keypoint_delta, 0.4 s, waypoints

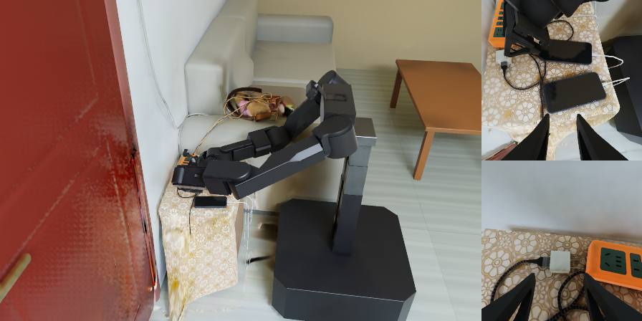R -257 1179 1600, -77 64 0, 0 0 100, 52. L -182 1099 1412, 18 71 68, 97 -2 -25, 28. Camera 1239, 0 56 83, 100 0 0

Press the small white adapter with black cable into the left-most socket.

R467525497499502513503502497 L500500500505501499496501501
